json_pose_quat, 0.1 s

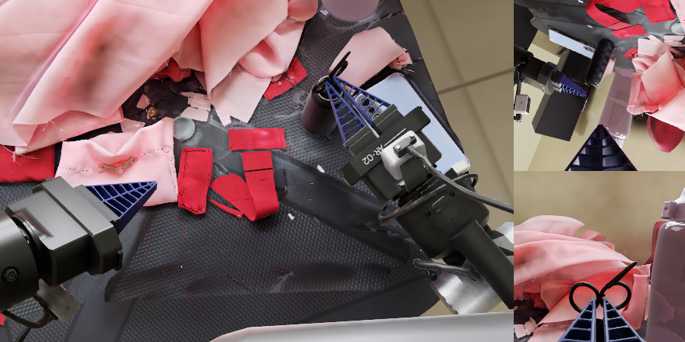R 437 -100 161, 81 58 12, 56 -81 17, 9. L 311 118 216, 41 -71 -57, 66 66 -35, 0. Camera 148 13 932, 24 -2 -97, -7 -100 0
{"right": {"position": [0.437, -0.100, 0.161], "rotation": [0.169, -0.612, -0.256, -0.729], "gripper": 0.009}, "left": {"position": [0.311, 0.118, 0.216], "rotation": [0.342, 0.265, 0.846, -0.312], "gripper": 0.000}}

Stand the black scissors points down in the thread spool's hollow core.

{"right": {"position": [0.437, -0.099, 0.154], "rotation": [0.168, -0.611, -0.257, -0.729], "gripper": 0.000}}
